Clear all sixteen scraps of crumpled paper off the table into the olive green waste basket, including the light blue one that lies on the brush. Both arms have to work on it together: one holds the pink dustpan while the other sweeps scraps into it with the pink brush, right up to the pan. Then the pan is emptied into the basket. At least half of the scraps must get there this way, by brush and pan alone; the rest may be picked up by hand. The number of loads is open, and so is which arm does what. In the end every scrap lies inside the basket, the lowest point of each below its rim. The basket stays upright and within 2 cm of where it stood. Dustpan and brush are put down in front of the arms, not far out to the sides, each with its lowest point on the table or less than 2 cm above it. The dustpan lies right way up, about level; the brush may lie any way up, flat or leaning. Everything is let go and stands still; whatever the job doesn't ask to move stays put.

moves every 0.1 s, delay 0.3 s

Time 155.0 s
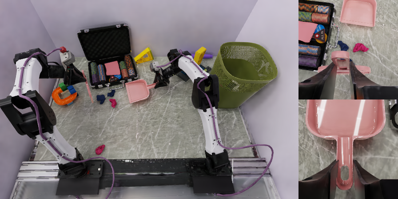C559 R509695395422559480472496596026 L424656379583541536540500408022

R500512501502500495490 L499526503
R499510501502500495490 L499534503
R498509500501500496490 L498535505503501502490
R497506501501500496490 L501533507504502502490
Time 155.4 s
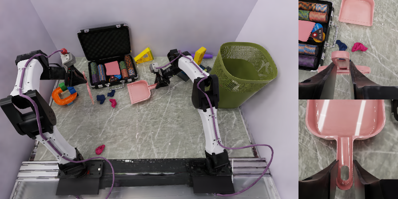C559 R511697396425563481473496596026 L425660379584541536540498408022

R496505500501499497490 L505532508505504502490
R496505500501499497490 L520523508504507502490
R496505500 L532513508504509502490
R496505499 L532504508504508502490
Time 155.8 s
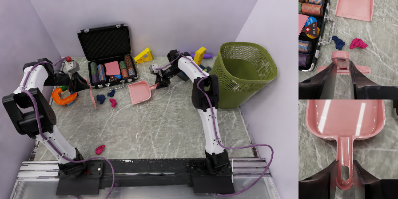C559 R511699396426565482473496596026 L426670378584541534539496408022

R495505499 L534500508503506501490
R495505499 L534499509502504501490
R495505499 L528498508
R496504500 L532497509
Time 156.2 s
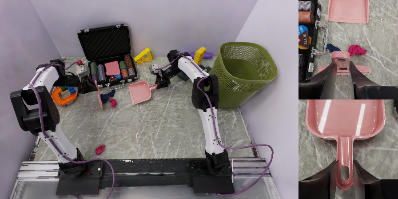C559 R511699396427566482473496596026 L436675379587541526529499404022

R497504500 L534496510500498503490
R499503502 L528494511501497503490
R501503502 L530493514501496504490
R501503503 L530493517502495504490
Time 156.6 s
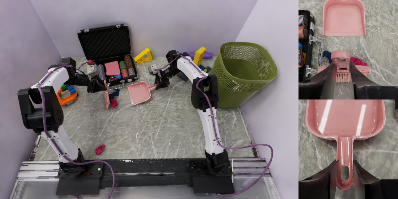C559 R510699395428566482472496596026 L449677381590539521524499403022

R501503502 L524494517503494505490
R501502502 L525493518503494505490
R501501502 L523492519504494505490
L523491520504493504490
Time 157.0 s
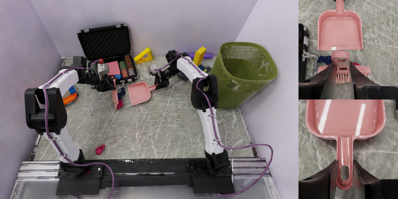C559 R510699395428566481472496596026 L459676382590538519522497402022

L525492520504494504490
L526492521504493504490
L526492522504493504490
L532491526504493503490
